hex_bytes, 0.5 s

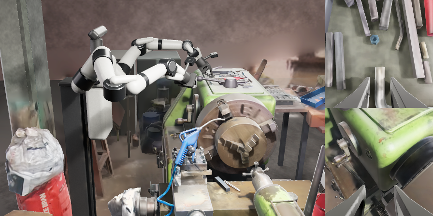R 147 518 1752, 47 55 69, 83 0 -56, 33. L 298 591 2203, 64 77 4, 6 0 -100, 23. Camera 610, 0 34 94, 100 0 0

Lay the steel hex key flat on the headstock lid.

8008008008008008009F287C7F77118047FA7F9B50
